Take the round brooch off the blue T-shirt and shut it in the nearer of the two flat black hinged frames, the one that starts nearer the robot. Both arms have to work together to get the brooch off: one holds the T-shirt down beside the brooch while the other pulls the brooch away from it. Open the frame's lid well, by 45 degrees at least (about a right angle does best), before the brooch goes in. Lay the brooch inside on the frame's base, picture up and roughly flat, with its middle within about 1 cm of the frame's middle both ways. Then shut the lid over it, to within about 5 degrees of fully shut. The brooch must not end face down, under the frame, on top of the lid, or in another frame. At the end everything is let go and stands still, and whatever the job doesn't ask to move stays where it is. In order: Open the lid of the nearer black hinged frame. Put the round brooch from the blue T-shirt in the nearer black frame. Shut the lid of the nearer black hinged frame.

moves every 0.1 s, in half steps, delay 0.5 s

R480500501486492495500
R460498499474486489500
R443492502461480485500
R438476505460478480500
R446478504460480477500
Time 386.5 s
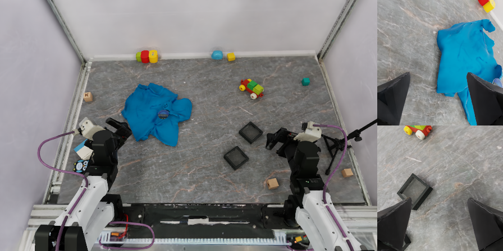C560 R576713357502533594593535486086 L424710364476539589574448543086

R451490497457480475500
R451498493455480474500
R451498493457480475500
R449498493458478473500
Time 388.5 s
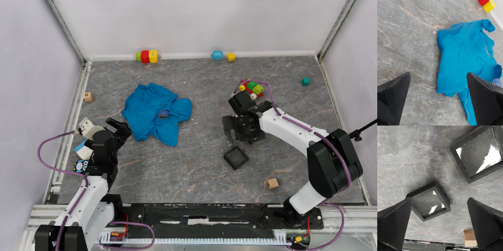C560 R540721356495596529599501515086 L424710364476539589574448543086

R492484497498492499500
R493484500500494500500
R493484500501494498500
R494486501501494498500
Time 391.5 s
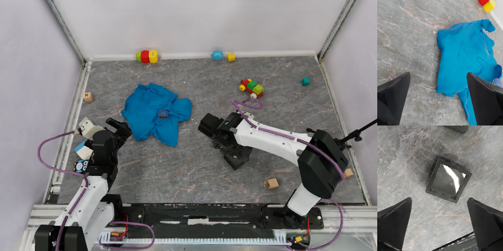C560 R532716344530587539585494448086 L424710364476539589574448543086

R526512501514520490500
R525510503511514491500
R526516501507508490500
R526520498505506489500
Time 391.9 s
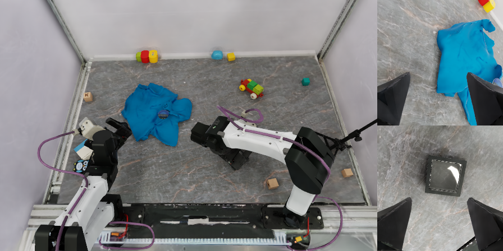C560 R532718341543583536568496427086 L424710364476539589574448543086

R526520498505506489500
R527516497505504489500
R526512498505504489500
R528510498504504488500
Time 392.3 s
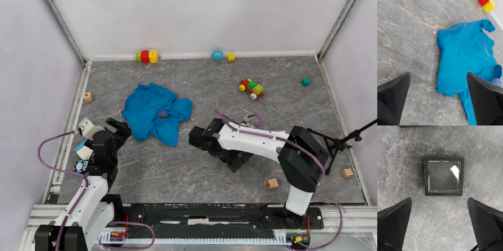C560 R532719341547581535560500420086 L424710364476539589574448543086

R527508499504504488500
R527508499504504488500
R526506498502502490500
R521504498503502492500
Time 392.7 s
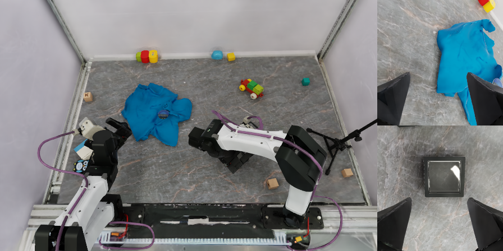C560 R532721341547581535559500420086 L424710364476539589574448543086

R513500499
R506496499
R503496500
R501496498
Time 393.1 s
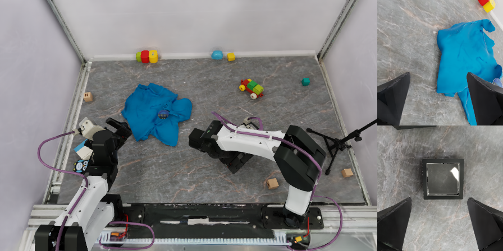C560 R533722341549580535559500419086 L424710364476539589574448543086

hold
hold
hold
hold
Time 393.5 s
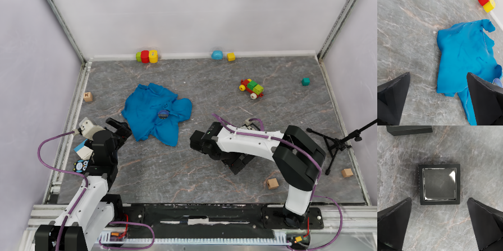C560 R535722341551578536558499419086 L424710364476539589574448543086

hold
hold
hold
hold
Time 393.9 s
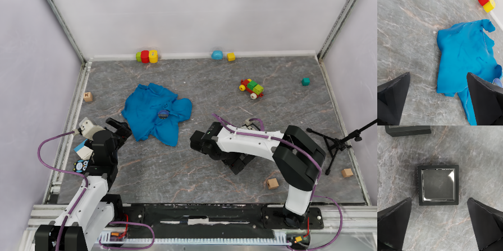C560 R535722341552577536558499419086 L424710364476539589574448543086

hold
R496506502499498502500
R495512504
R495518504
R495524504
R496526502
R500532500
R502536497
R502540497
R501534498
R501526498
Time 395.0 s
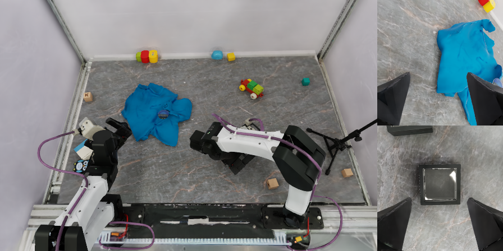C560 R535722341551578537558500419086 L424710364476539589574448543086

R501520498
R502518497
R504518498
R504518498
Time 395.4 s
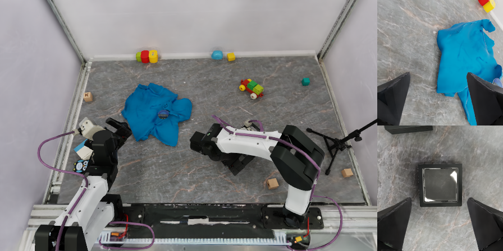C560 R535725341551578537558500419086 L424710364476539589574448543086

R504516498
R501512498
R500506500
hold
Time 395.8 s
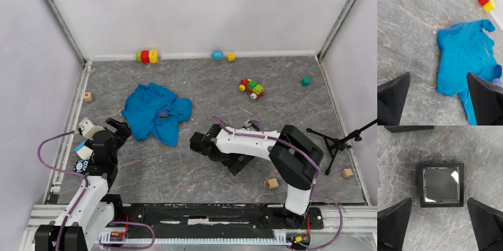C560 R534726341551578537558501419086 L424710364476539589574448543086

hold
hold
hold
R501500498499500502478
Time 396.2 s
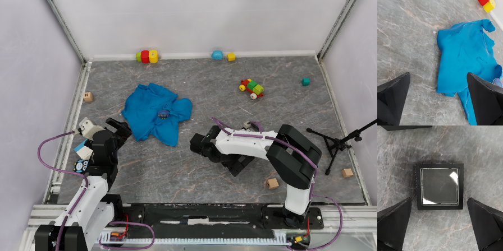C560 R535728341551578536559499419086 L424710364476539589574448543086

R501500498499500502478
R501498498499500502484
hold
hold
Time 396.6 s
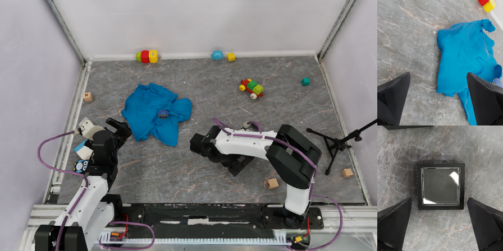C560 R534728341551578536559499419086 L424710364476539589574448543086

hold
R500490500491500513488
R503482502482500526490
R505474503474500538490
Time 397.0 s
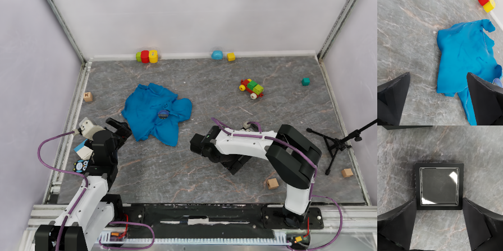C560 R535728341551578536559499419069 L424710364476539589574448543086

R504470505469500544490
R497472505468496546490
R492478501468494546490
R493484500467492548490
R493484500467492548490
R493480503469492549490
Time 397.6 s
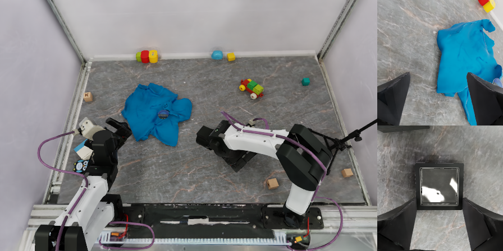C560 R537726342544585529558498418068 L424710364476539589574448543086

R489476505470492550490
R488472506471494553490
R490470508471494553490
R489470509471494553490
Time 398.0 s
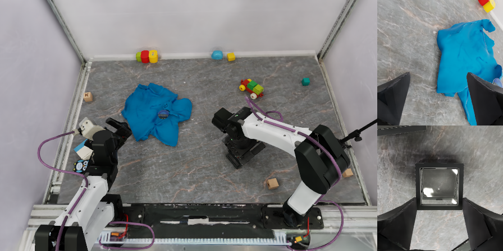C560 R539724343526596514557497418068 L424710364476539589574448543086

R489472512471492553490
R486476512470492550490
R489478512471494548490
R488478511475494546490
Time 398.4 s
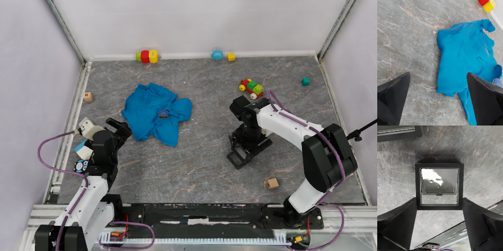C560 R541722344505600498557496418068 L424710364476539589574448543086

R490480510478496543490
R489482509480496540490
R490484510480498535490
R489492509484498530490
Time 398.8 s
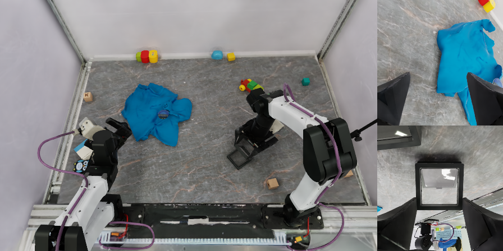C560 R544721345484597484558496419068 L424710364476539589574448543086

R492496509488498524490
R492500509492500519490
R493500507495500511490
R493500510495500507490
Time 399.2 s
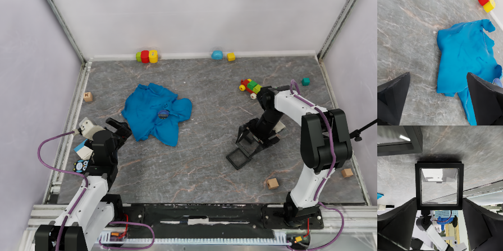C560 R544721346468591472559497419068 L424710364476539589574448543086

R494498508
R496498509
R496498509
R496498509
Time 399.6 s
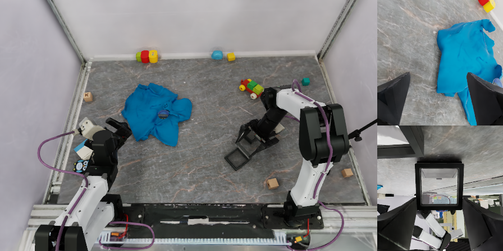C560 R544721346459585467560498420068 L424710364476539589574448543086

R496500509
R497500508
R497500508
R498500506
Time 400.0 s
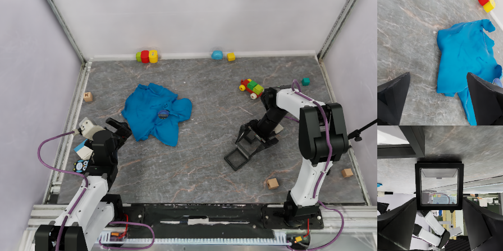C560 R544721346458584466561499421068 L424710364476539589574448543086

R498500506
R499500504
R499500504
R499500504
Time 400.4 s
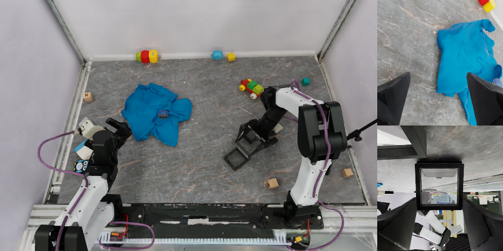C560 R543721347457583465561498421068 L424710364476539589574448543086

R499500504
hold
hold
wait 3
R500500500500502500518
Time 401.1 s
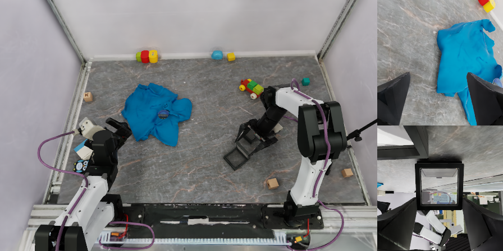C560 R543721347457583465561498421068 L424710364476539589574448543086

R500500500500502500518
R500500500500502500516
R501498496
R502498494
R502498494
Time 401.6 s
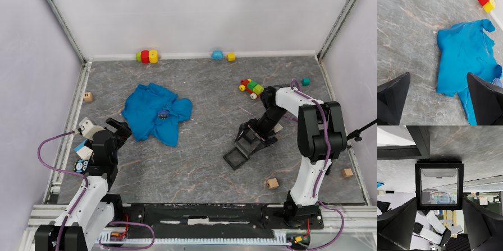C560 R543721347457583465561499421069 L424710364476539589574448543086

R502498494
R500500493503500492500
R499502492509502484500
R499504492515502479500
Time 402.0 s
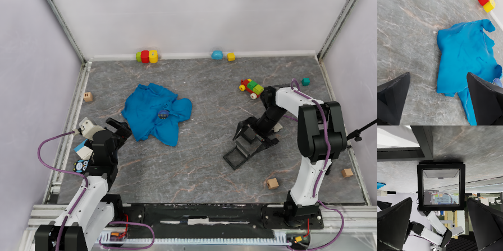C560 R543721348457584467560499420085 L424710364476539589574448543086

R497502491520502475500
R493502493524500473500
R493506495522500472500
R497508498518502478500
R498508499510502485500
R501506498506502492500
R500504497506500495500
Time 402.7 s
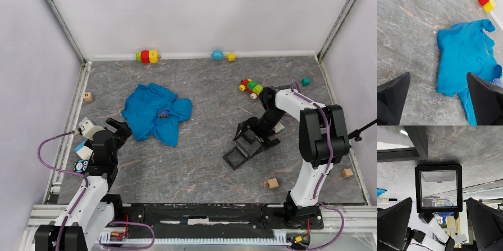C560 R543721347464589472558498419085 L424710364476539589574448543086

R498502496505498496500
R496502495504496498500
R496498495
R497498498
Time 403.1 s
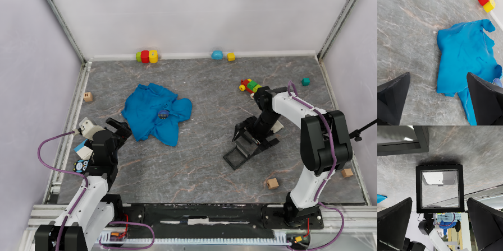C560 R543722347471593478557498418085 L424710364476539589574448543086

hold
hold
hold
hold
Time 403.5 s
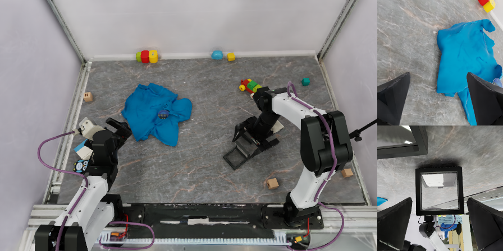C560 R543722347473594479557498418085 L424710364476539589574448543086

R501500498500500500479
R501500498500500500479
R500500500500500500484
R500500500500500500495
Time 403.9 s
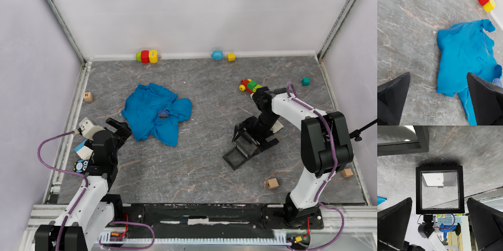C560 R543722347473594480557499418085 L424710364476539589574448543086

R500500500500500500495
R500500500500500500495
R502492501495500507488
R505486503491500513490
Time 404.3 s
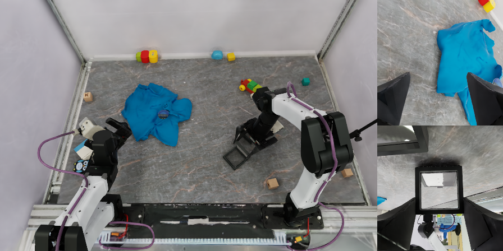C560 R543722347473594480557499418069 L424710364476539589574448543086

R507484505489500516490
R505486506485500521490
R505490511485500521490
R501494508484500520490
R500498507485498519490
R498502506487500518490
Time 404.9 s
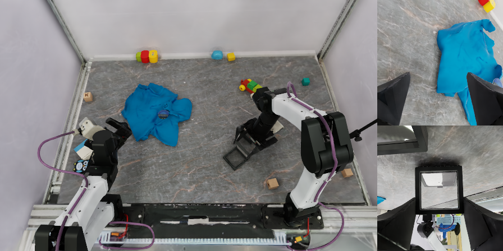C560 R543722346472594479558499419069 L424710364476539589574448543086

R497500508491500513490
R498498506492500511490
R498496506494502508490
R498496506494502508490
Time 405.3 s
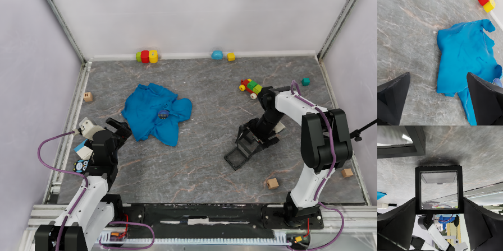C560 R544721347467591474558498418069 L424710364476539589574448543086

R498496506494502508490
R500496507494502508490
R500496507495502507490
R499496504
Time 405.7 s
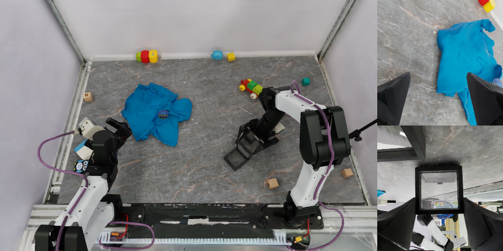C560 R544722347464589472559498419069 L424710364476539589574448543086

R497496500
hold
hold
hold
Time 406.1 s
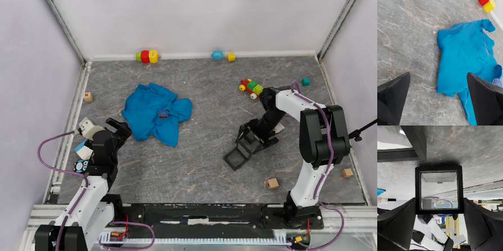C560 R544722347462588471558498419069 L424710364476539589574448543086

hold
hold
R500502500500500500514
R500502500500500500510
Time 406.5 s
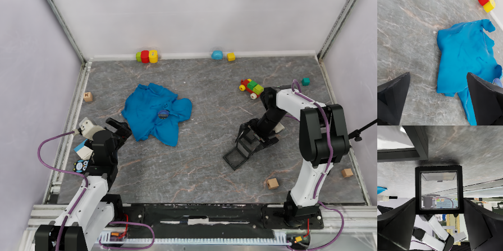C560 R544721348460587470558498419069 L424710364476539589574448543086

R500502500501500498508
hold
hold
hold
R503472502500500500506
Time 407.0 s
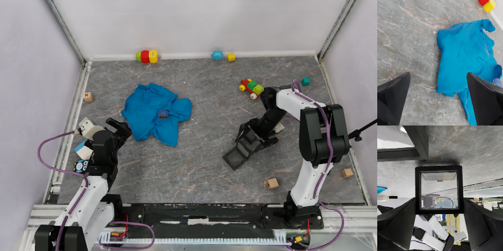C560 R544721348460587470558499419074 L424710364476539589574448543086

R504442505500500500506
R504440505500500500505
R483444507511492495500
R464452506520486489500
R440452517532478486500 L513480516488504489500
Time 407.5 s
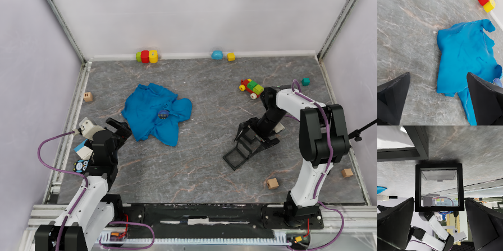C560 R544721348460587470558498419079 L424710364476539589574448543086

R422454524543472481500 L526462533477506481500
R419460532546474479500 L539444549469510471466
R424466540549476478500 L546444554462512467466
R425470548551478479489 L549468541455512464460
